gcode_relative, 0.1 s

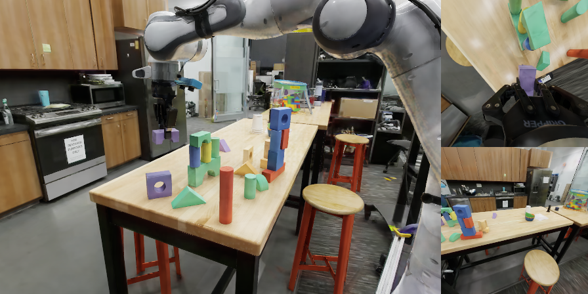R 712 93 199, 2 1 -100, -96 29 -1, 37. Camera 88 582 399, 60 -74 -30, -77 -63 1

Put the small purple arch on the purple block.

G91 G1 X-1.6 Y9.2 Z-8.8 A0.1 B0.0 C-1.7 S0.0
